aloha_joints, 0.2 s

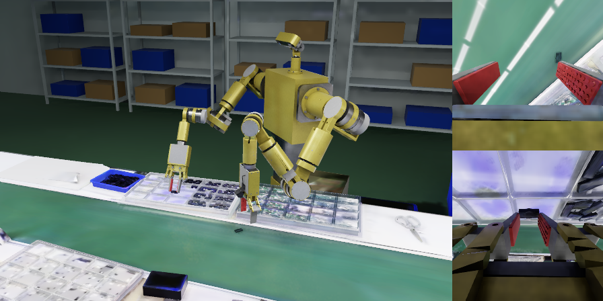R joints -46 102 -148 70 28 -74 8, 585 5 68, 29 39 -87, -80 59 0, 31. L joints -121 -83 108 -117 -26 143 -33, 408 429 113, 0 -1 -100, -1 -100 1, 83. Camera 958 1672 870, -33 -88 -34, -94 35 0
[-2.114, -1.452, 1.884, -2.043, -0.452, 2.491, -0.580, 1.00, -0.798, 1.784, -2.591, 1.230, 0.487, -1.298, 0.134, 0.37]

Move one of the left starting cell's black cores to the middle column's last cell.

[-2.114, -1.452, 1.884, -2.043, -0.452, 2.491, -0.580, 1.00, -0.797, 1.786, -2.594, 1.221, 0.486, -1.295, 0.134, 0.34]
